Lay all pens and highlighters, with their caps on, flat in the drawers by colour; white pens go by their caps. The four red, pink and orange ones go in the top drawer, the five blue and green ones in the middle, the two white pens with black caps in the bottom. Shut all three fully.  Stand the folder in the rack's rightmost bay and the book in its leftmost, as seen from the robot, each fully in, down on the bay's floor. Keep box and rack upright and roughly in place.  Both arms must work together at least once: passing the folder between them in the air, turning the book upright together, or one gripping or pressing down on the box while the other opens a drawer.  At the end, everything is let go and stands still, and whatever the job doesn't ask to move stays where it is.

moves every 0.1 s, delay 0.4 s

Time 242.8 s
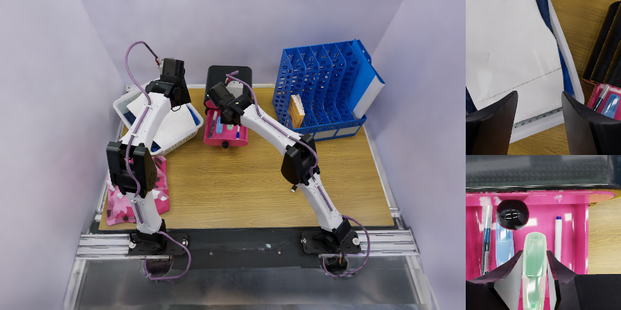C561 R493708411502572570600503493026 L441689416481570569596498529052

R495490509518500502490
R492492506517499502490
R492495505515499501490
R494499502512499500490
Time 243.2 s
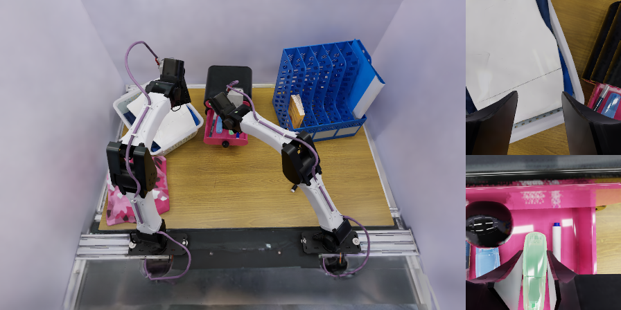C561 R496719413506568573600500492026 L441689416481570569596498529052

R496504499508498499490
R496504499505498499490
R496503499503498500490
R496504500501498499514
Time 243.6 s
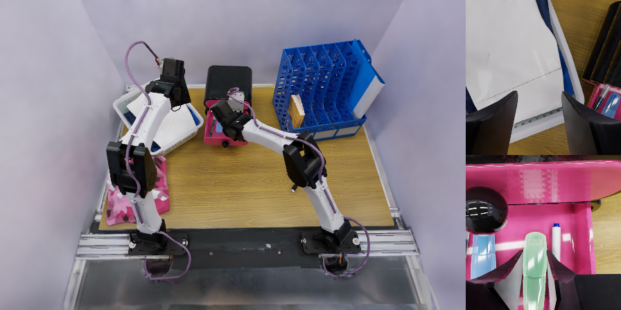C561 R496719413506559581600500492026 L441689416481570569596498529052

R496504499501498500512
R496504499500498499510
R496504499
R497504499
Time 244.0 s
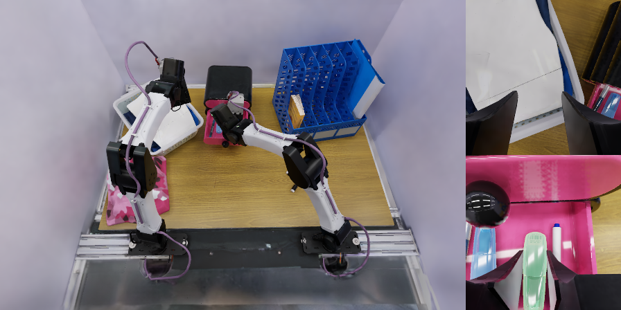C561 R496719412506554584600501492026 L441689416481570569596497529052

R497504499
R501491496498499498500
R504479493496500497500
R504458489498498498500
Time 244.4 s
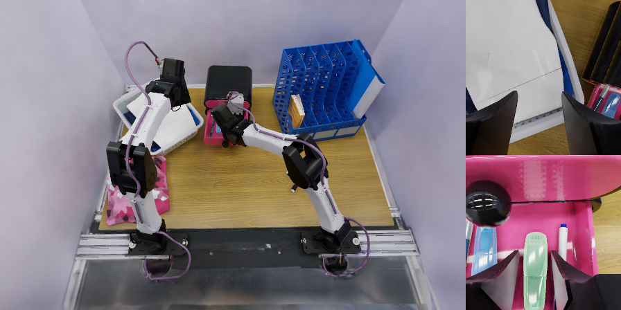C561 R496719412506554584600501493037 L441689416481570569596497529052

R503437486500497501500
R507437484503494504500
R510444485505491506500
R519465483504490504500
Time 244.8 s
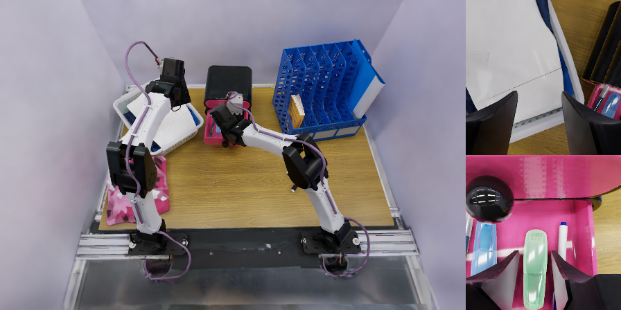C561 R496718411507555583600498493037 L441689416481570569596497529052

R523486483503489502500
R525496484502489501500
R527495486502488502500
R530489486503487504500
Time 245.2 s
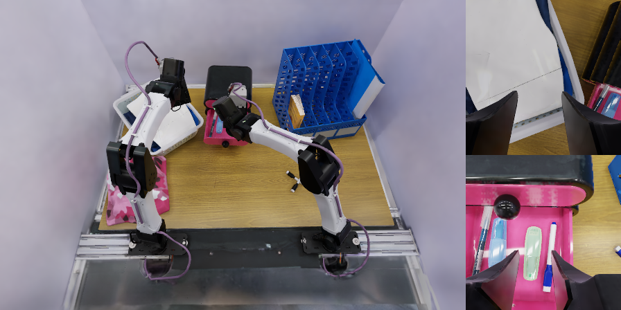C561 R499701405499552585600501500037 L441689416481570569596497529052

R531484485505486505500
R519484491505490505500
R517485490505488504500
R517489488504486504500
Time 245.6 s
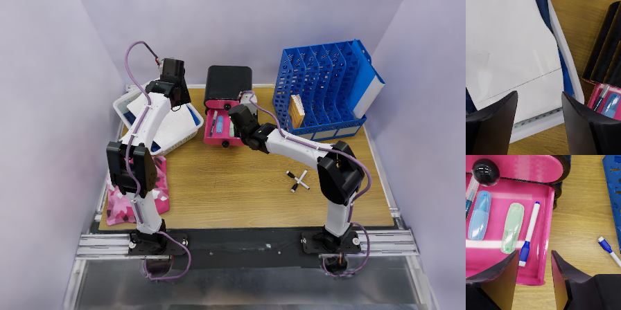C561 R507703397493554584599498510037 L441689416481570569596497529052

R519496487502487502500
R524494487504485503500
R524492489506482504500
R519497490505484504500
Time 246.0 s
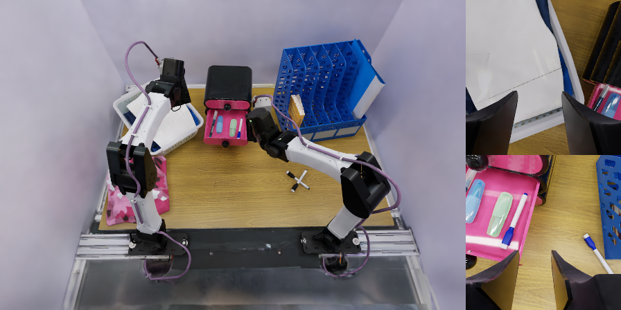C561 R517701391481551584598500522037 L441689416481570569596497529052

R521500494506482504500
R520502497507479504500
R516505497506481503500
R519508502507481503500
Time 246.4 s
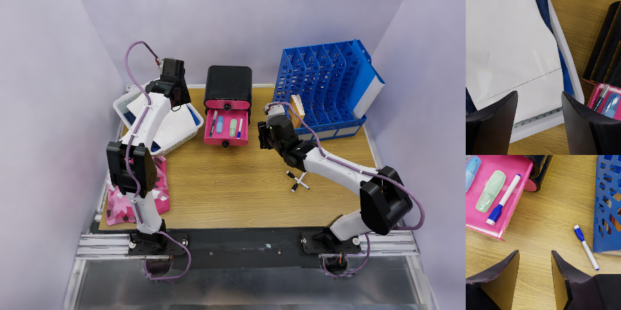C561 R528702385472550582594500533037 L441689416481570569596497529052

R515509506509479503500
R512509506508481503500
R515514508507482503500
R512517510507481502500
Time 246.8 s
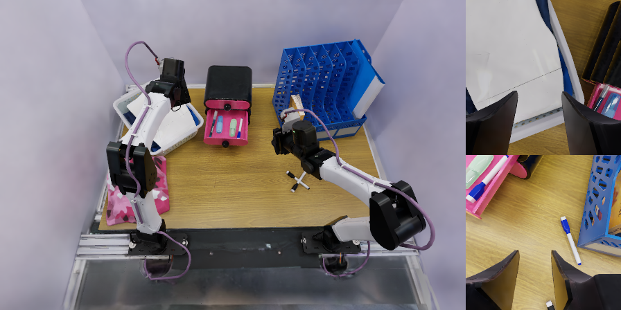C561 R537705383462548579590500543037 L441689416481570569596497529052

R511522509505482502500
R516527508502486501500
R512522506501489502500
R510519506501491502500
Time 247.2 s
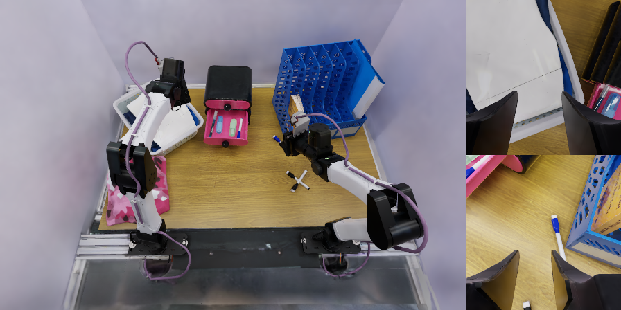C561 R545710385452544576584499554037 L441689416481570569596497529052

R510517505500493502500
R507515503500494502500
R506512503499495502500
R504511502499495502500
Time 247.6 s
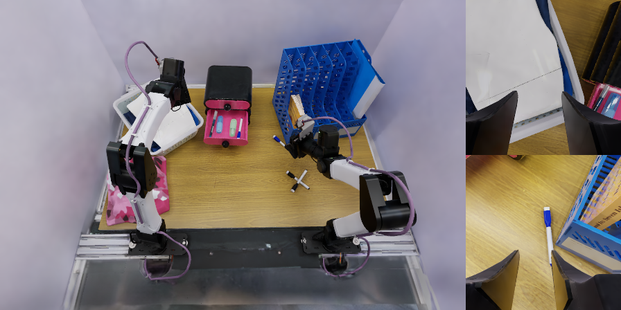C561 R551718387446544572579498561037 L441689416481570569596497529052

R504511502499495502500
R504511502499496502500
R504510503499496503500
R504510503499496503500
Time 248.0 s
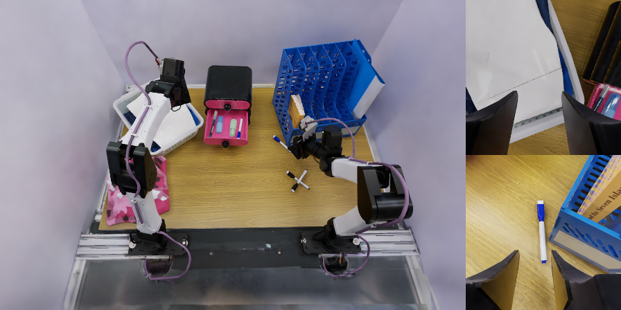C561 R554722388444544570578498563037 L441689416481570569596497529052

R504509503498497503500
R502507502499497503500
R500503502499497503500
R499502502500497503500
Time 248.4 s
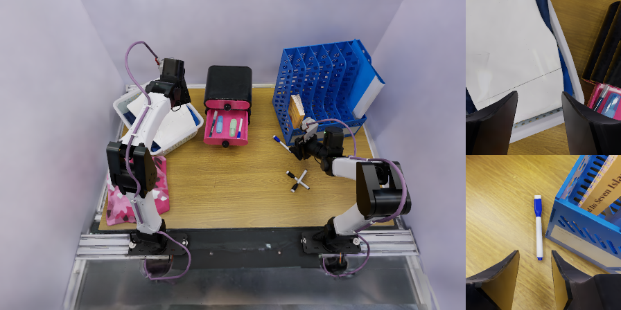C561 R556724388443545569577498564037 L441689416481570569596497529052

R499502502499497503500
R500502502499498502500
R500503502499498502500
R500502502
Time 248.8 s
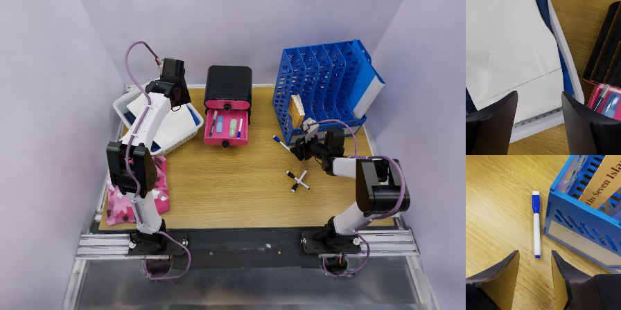C561 R557726388443545569576499564037 L441689416481570569596497529052

R499499503
R499496504
R499495504
R500498502
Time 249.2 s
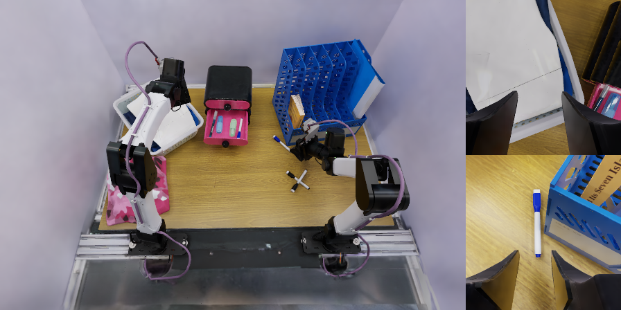C561 R557727388442545567576501565037 L441689416481570569596497529052

hold
hold
hold
R497507507502500500500
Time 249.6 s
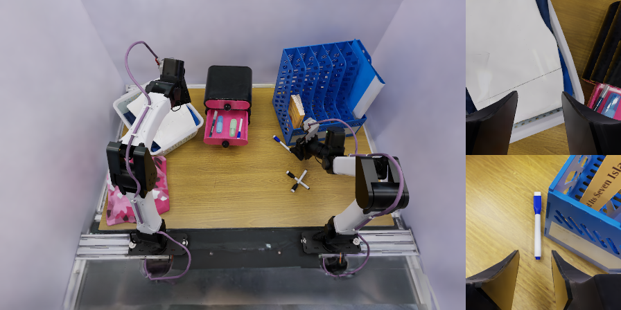C561 R557726389440544567575501566037 L441689416481570569596497529052

R493513514504499500500
R491520513503499500500
R491521511
R491515507503499500500
R493512505
R495511502
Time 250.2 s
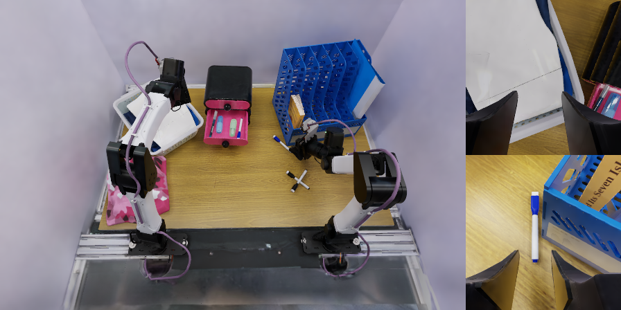C561 R557730391440544567575501566037 L441689416481570569596497529052

R495511500501501500500
R495512497499501500500
R496513494
R497512493496501500469
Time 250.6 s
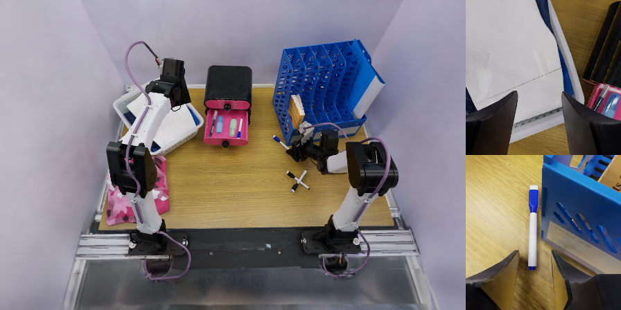C561 R555736392439543567574500567037 L441689416481570569596497529052

R497512492496501499469
R498512491495501499479
R499512491495501499500
R498512491495501499500
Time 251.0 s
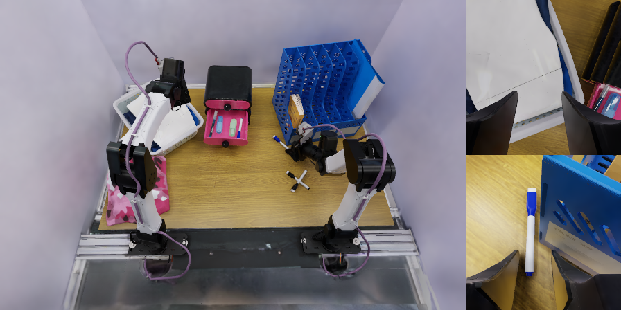C561 R555737394438540568574498568027 L441689416481570569596497529052

R498512491495501499500
R499512491495502499500
R499512491495502499500
R503503487490503499500
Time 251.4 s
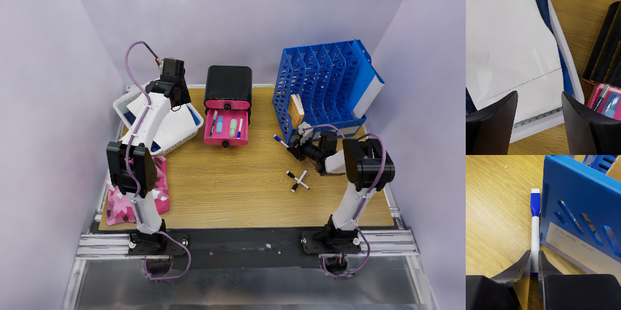C561 R555737394438540568573498568009 L441689416481570569596497529052

R506494483485504499500
R505480483484510499500
R502467485485516499500
R488458491489522498500
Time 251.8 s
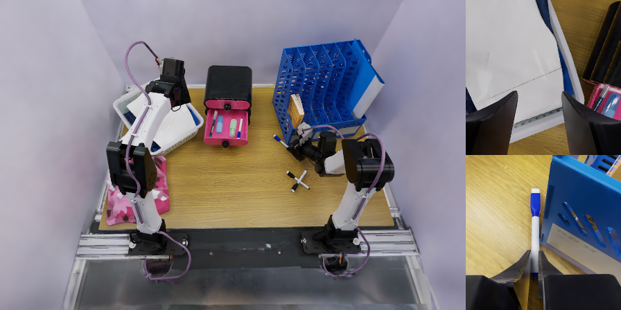C561 R554737394439540569574497567009 L441689416481570569596497529052

R475450496493525498500
R467447500496527498500
R467444502497528498500
R469442503499529498500
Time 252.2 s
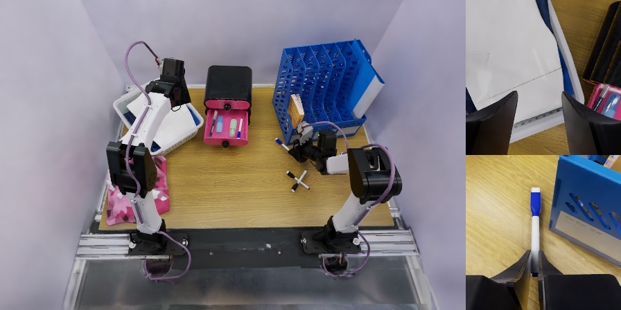C561 R554734388446551567579504561009 L441689416481570569596497529052

R470440503499529498500
R469439502500528499500
R469439502501526500500
R472449503500524500500
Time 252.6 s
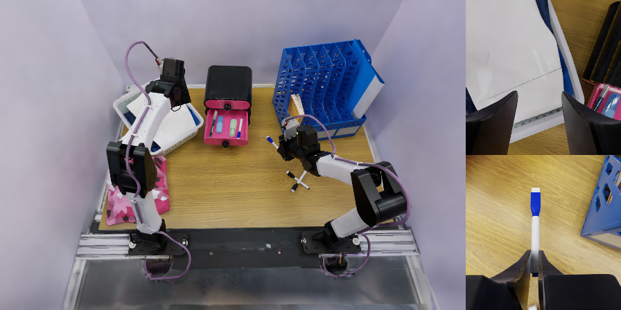C561 R540723384460559570588503548009 L441689416481570569596497529052

R474462504499522500500
R485475504499518500500
R483479506499517501500
R478477508500517501500
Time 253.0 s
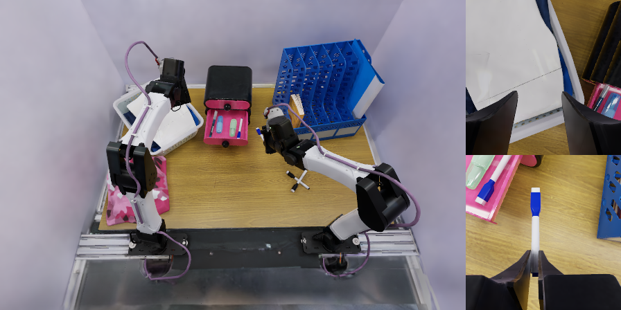C561 R524707383474561575595501532009 L441689416481570569596497529052

R468475513501516502500
R464478514501516503500
R469486514501515502500
R473490515500515501500
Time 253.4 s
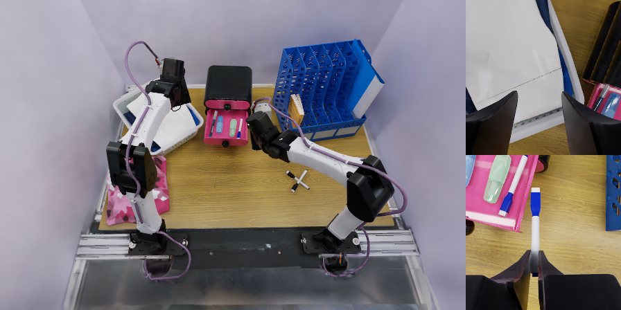C561 R514702383488565575598498517009 L441689416481570569596497529052

R476491515500514501500
R479490513501513501500
R488487510502511502500
R492485509503509502500
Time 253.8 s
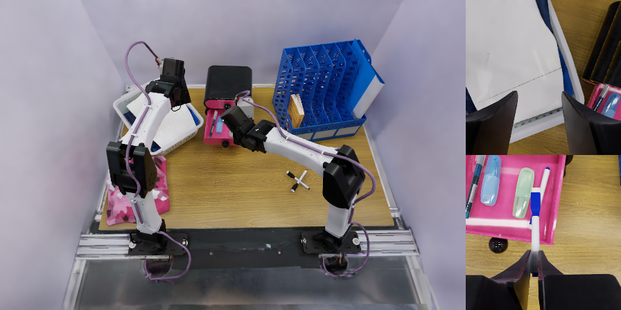C561 R502701386494567574600498509009 L441689416481570569596497529052

R494483509503507502500
R492481511504506503500
R492483510504505503500
R495484508504504503500
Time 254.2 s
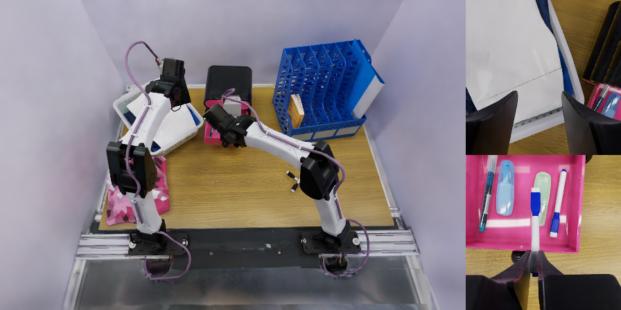C561 R493704389501569573600497501009 L441689416481570569596497529052

R496484508504504503500
R495482508505504503500
R493481510505504503500
R493482509505504503500
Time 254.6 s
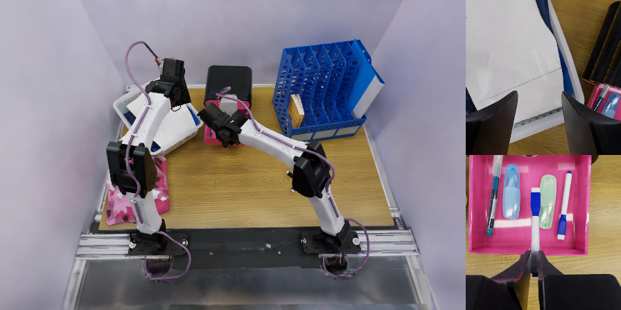C561 R490704391503569572600497498009 L441689416481570569596497529052

R496483508505504503500
R501483506504504503500
R502482506505504503500
R502481507505504503500
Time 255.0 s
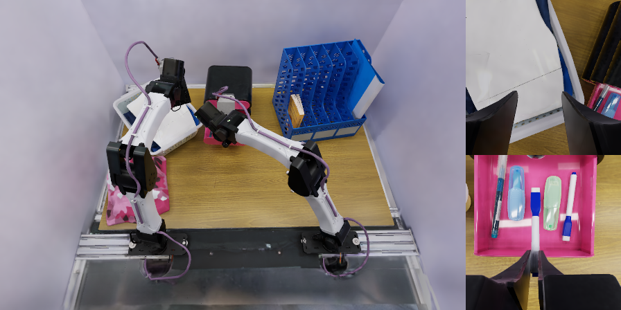C561 R488704392503569572600498498009 L441689416481570569596497529052

R501480508505503503500
R501481507505503503500
R501483507505503503500
R502489504503502502500
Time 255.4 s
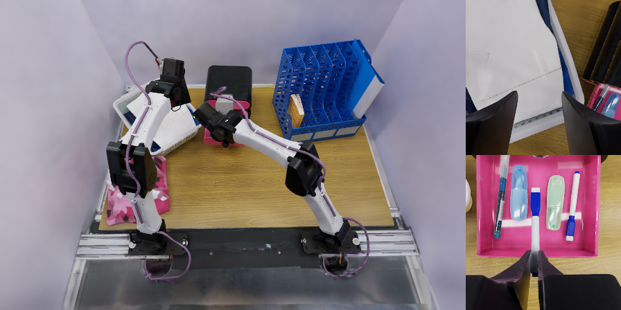C561 R487705391504569572600497497009 L441689416481570569596497529052

R502492503
R501493502
R501493502
R500493502
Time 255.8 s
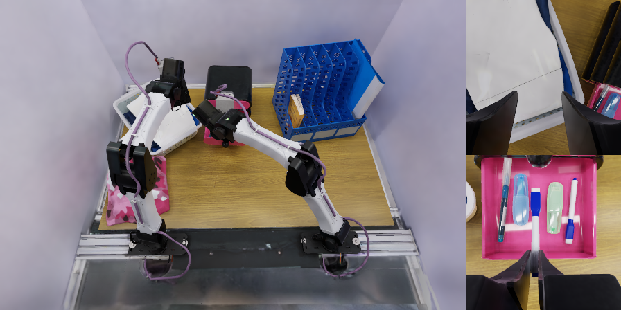C561 R487702393505567574600499495009 L441689416481570569596497529052

R500493502
R500494501
R500495500
R500496500
R500496500
R500496500
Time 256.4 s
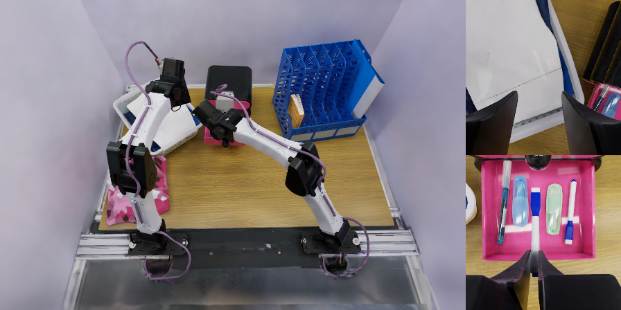C561 R487701393505567574600499494009 L441689416481570569596497529052

R499496500
R500497500
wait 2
R500502499
R500503499
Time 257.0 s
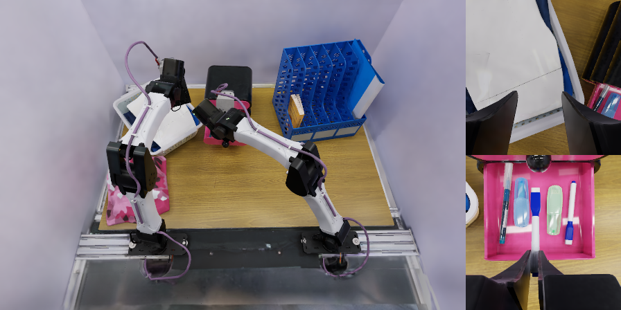C561 R487700393504566575600500494009 L441689416481570569596497529052

R500503499
R500503499
R500503499
R500503499
R500503499
R500502499
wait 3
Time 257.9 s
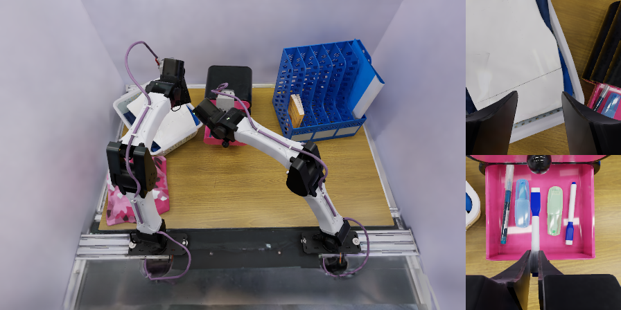C561 R487700393504566575600500494009 L441689416481570569596497529052

R497510508501499501500
R495518516502499502500
R497527520501499501500
R500530523500499500500
R502527525499499498500
R502526524497498497500
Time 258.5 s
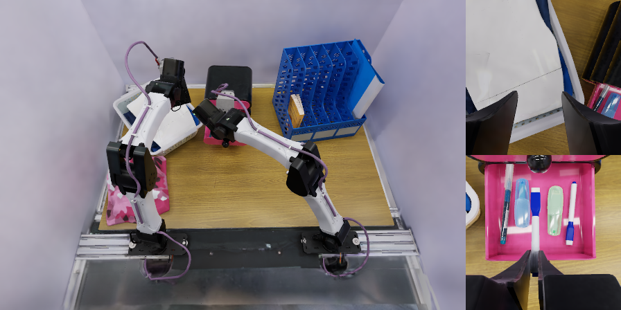C561 R487701393504566575600500495009 L441689416481570569596497529052

R499524525497498496500
R496519528498498498500
R494515528501498499500
R495516527503499500500
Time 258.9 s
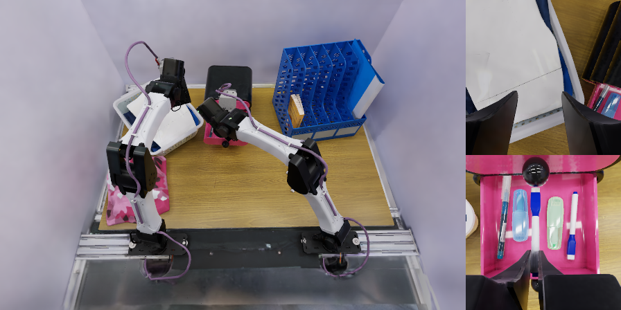C561 R488704399503565576600502494009 L441689416481570569596497529052

R495520520506500499500
R493523516508500500500
R496529508506500498500
R502530501504500496500
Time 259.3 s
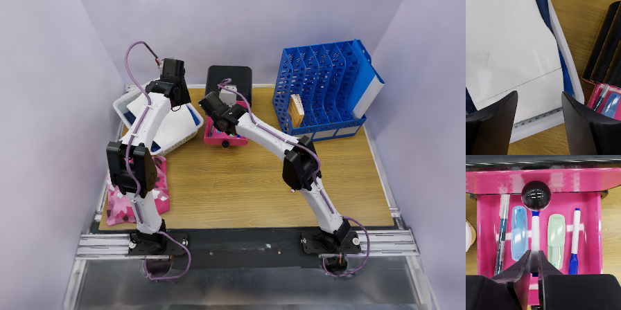C561 R488706406503564576600502494009 L441689416481570569596497529052

R501516502503500497500
R499505502503500499500
R499501501502499499512
R499501500501499498512
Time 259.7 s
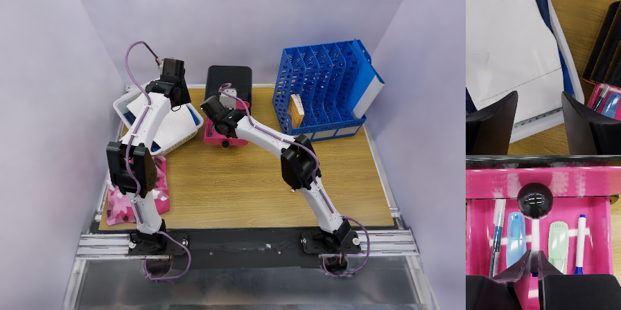C561 R488714409504562578600502494009 L441689416481570569596497529052

R499500500501499498510
R499497501
R498497500
R498497501
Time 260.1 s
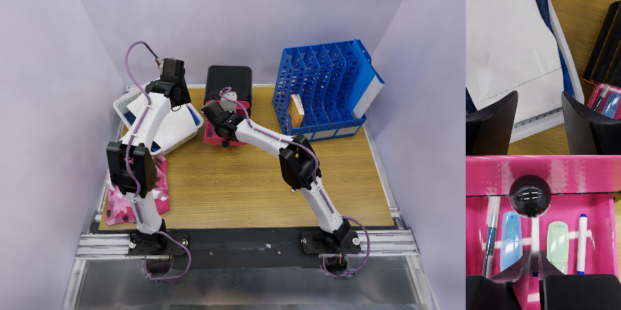C561 R489717410504561579600501494014 L441689416481570569596497529052

R502484497500500498500
R505471493498501496500
R504451489501500498500
R503440485503500500500
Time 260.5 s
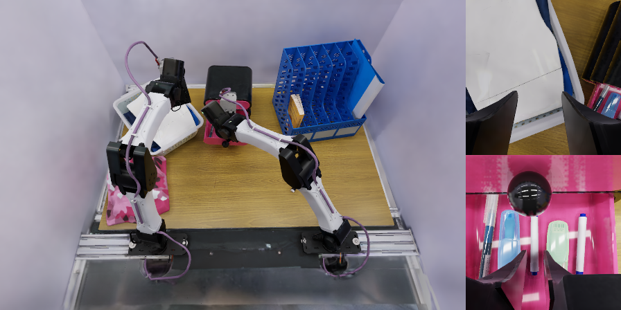C561 R489717409505561579600500494019 L441689416481570569596497529052

R506453480505498501500
R507463480507497502500
R512480479507497501500
R512491481508497501500
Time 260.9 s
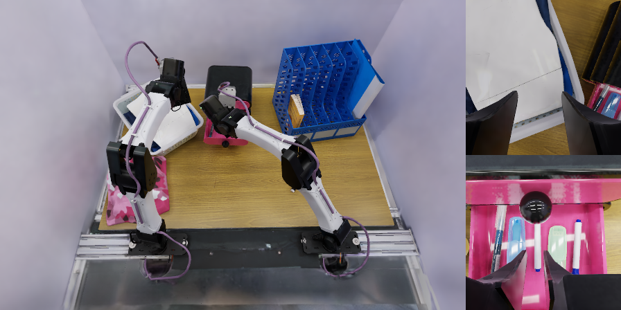C561 R488708409505559581600500494019 L441689416481570569596497529052

R511498482508497501500
R510498481509497502500
R509494480511497503500
R509490479513497503500
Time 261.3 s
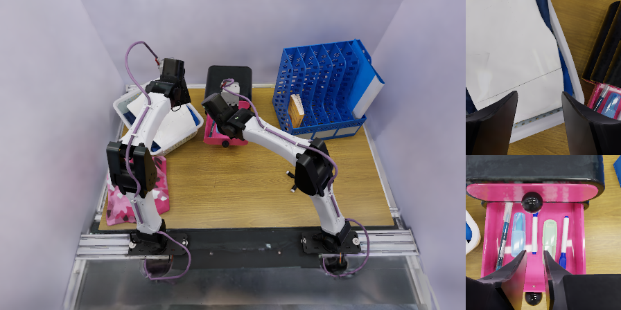C561 R491696402501554584600502497019 L441689416481570569596497529052

R508488477515496504500
R507489476516496504500
R505495478515496504500
R502499481515496505500
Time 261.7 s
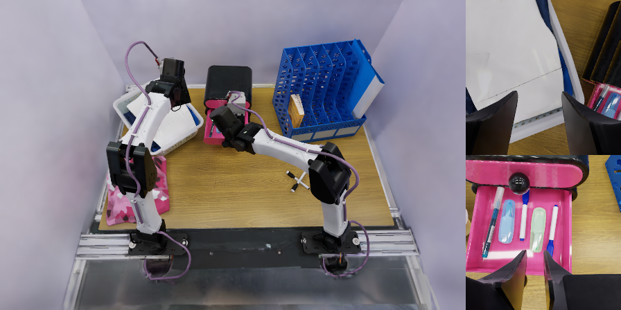C561 R496697395499548588600500501019 L441689416481570569596497529052

R498508488513497505500
R495516492512497505500
R491524498510498504496
R489529501509498504500
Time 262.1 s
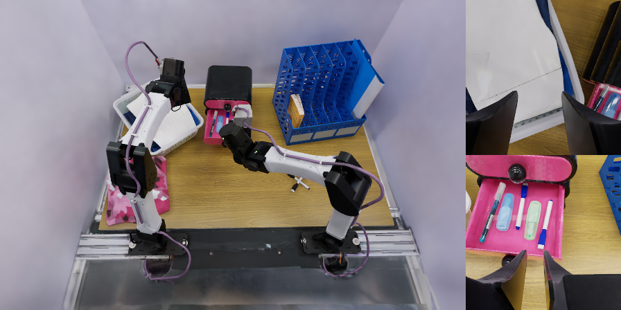C561 R500696386494536593600501506019 L441689416481570569596497529052

R489527503506498502500
R492533502503498499500
R494531501
R495531500
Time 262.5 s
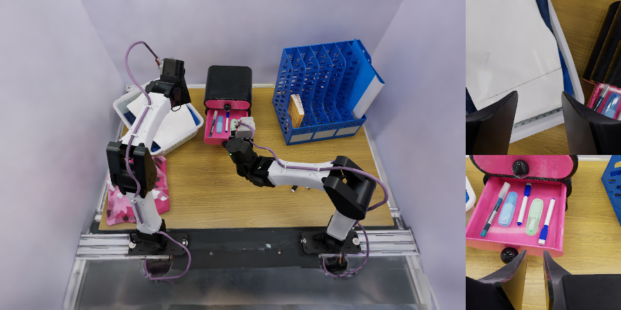C561 R500699382490525596600503509018 L441689416481570569596497529052

R496534499499498497500
R497531498498498496500
R498529497498498496500
R498527497498498496500
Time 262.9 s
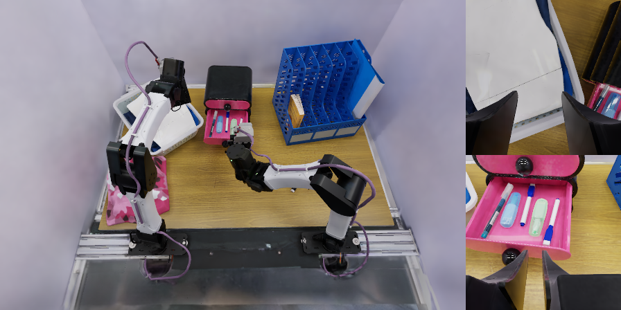C561 R498704383489519598599505510016 L441689416481570569596497529052

R498529497498498496500
R498531497498498495500
R498532497497498495500
R499530497497498495500
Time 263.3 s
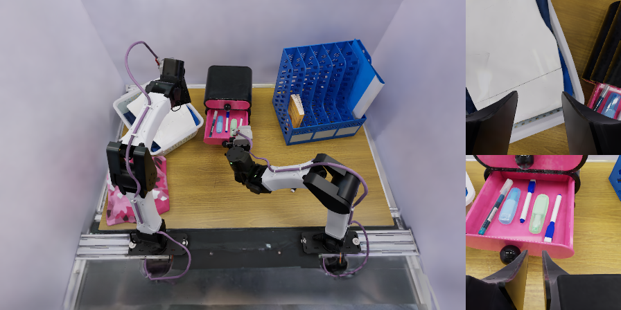C561 R498707383489519598599504510016 L441689416481570569596497529052

R499526497497498496500
R500524497497498496500
R500523497497498496500
R500523497497498496500
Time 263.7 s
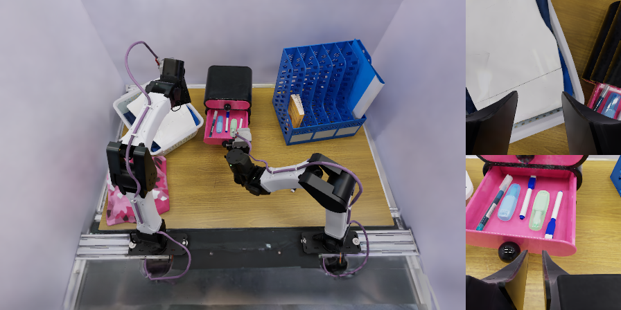C561 R497710383489519598599503511016 L441689416481570569596497529052

R500523497497498496500
R500523497497498496500
R500521497497499496500
R499513498498499498500
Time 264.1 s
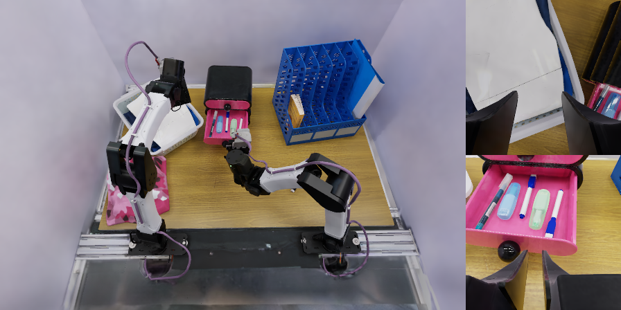C561 R497710383489518598599503511016 L441689416481570569596497529052

R497504499
R497499500
R498499500
R498499500
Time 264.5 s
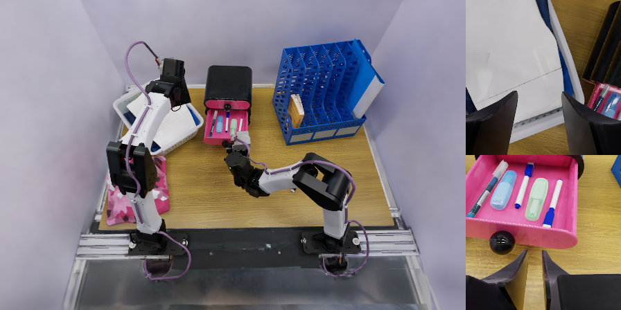C561 R498716383490521597599500511016 L441689416481570569596497529052

R498499500
hold
hold
hold
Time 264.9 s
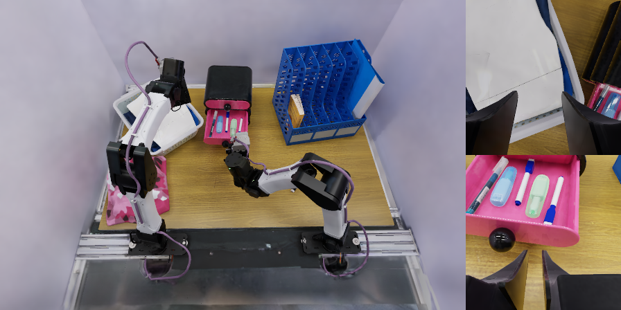C561 R498716382489521597599499511016 L441689416481570569596497529052

hold
R498499510500498500500
R496499519500496500500
R497499532500496500500
R499498542
R502496549
R502496551501499498500
